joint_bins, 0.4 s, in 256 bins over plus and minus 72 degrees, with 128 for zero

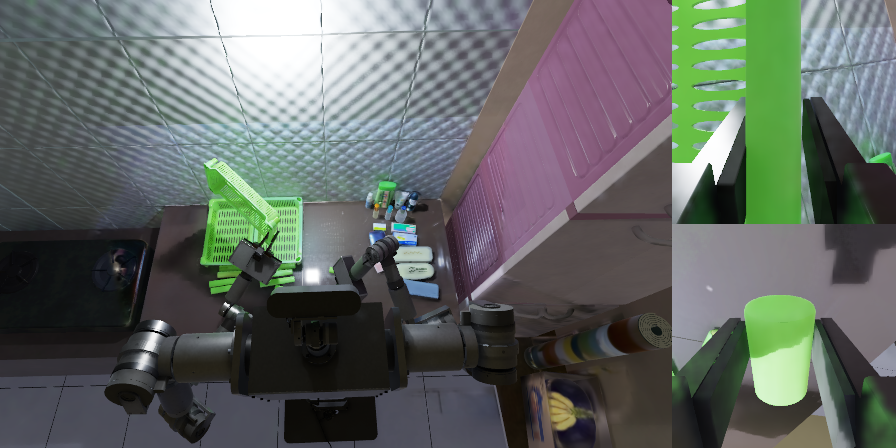R joints 116 -96 -110 -96 32 117 109, 267 -48 99, -13 39 -91, -95 -30 0, 24. L joints -63 -86 126 -116 23 -22 5, 418 153 318, 72 -57 41, -50 -82 -26, 15. Camera -132 -33 1419, 46 -2 -89, -4 -100 0

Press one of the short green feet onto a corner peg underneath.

150 128 130 136 147 106 104 70 128 128 128 128 128 128 128 0
